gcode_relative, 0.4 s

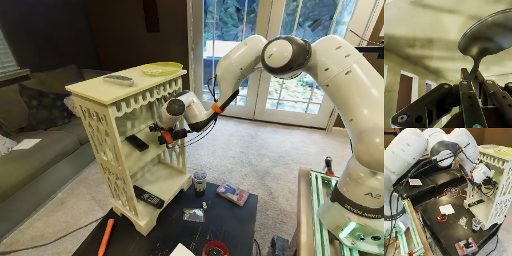R 815 -131 434, 61 -42 -67, 57 82 0, 7. Camera 263 556 964, 39 -76 -52, -90 -44 -3

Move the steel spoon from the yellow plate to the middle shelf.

G91 G1 X0.3 Y-0.1 Z-3.7 A0.2 B0.3 C0.0 S0.4
